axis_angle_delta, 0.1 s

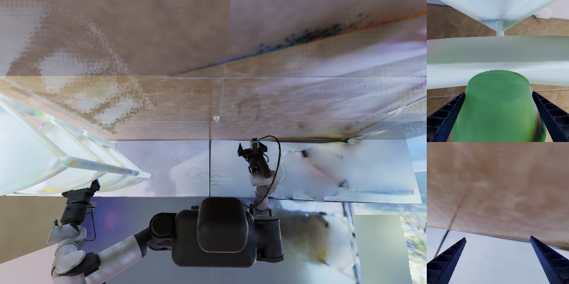R 443 -211 231, 81 13 -57, 16 -99 0, 103. L 231 669 344, 86 18 -47, -20 98 0, 103. Camera 184 0 1319, 24 0 -97, 0 -100 0

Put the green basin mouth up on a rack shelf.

left position: -1.4 -0.3 0.0; rotation: -0.37 0.92 0.11 0.3; gripper: 10.3
